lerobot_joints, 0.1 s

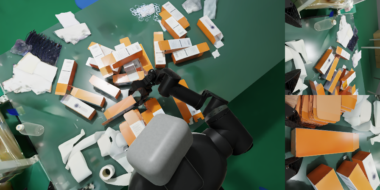R joints -11 -28 23 -106 20 29 76, 393 -81 44, 4 64 -77, 100 -7 0, 60. L joints 25 25 72 -153 -4 76 -95, 264 444 333, 75 -31 -59, -38 -93 0, 92. Camera 133 29 1091, 23 -17 -96, -59 -81 0
{"right_j1.pos": -10.6, "right_j2.pos": -27.6, "right_j3.pos": 22.9, "right_j4.pos": -105.9, "right_j5.pos": 19.7, "right_j6.pos": 29.5, "right_j7.pos": 76.0, "right_grip.pos": 65, "left_j1.pos": 25.0, "left_j2.pos": 24.8, "left_j3.pos": 71.7, "left_j4.pos": -152.6, "left_j5.pos": -4.3, "left_j6.pos": 76.4, "left_j7.pos": -94.9, "left_grip.pos": 100}

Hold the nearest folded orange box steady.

{"right_j1.pos": -12.5, "right_j2.pos": -28.6, "right_j3.pos": 21.9, "right_j4.pos": -113.8, "right_j5.pos": 20.3, "right_j6.pos": 37.5, "right_j7.pos": 80.9, "right_grip.pos": 49, "left_j1.pos": 25.0, "left_j2.pos": 24.8, "left_j3.pos": 71.7, "left_j4.pos": -152.6, "left_j5.pos": -4.3, "left_j6.pos": 76.4, "left_j7.pos": -94.9, "left_grip.pos": 100}
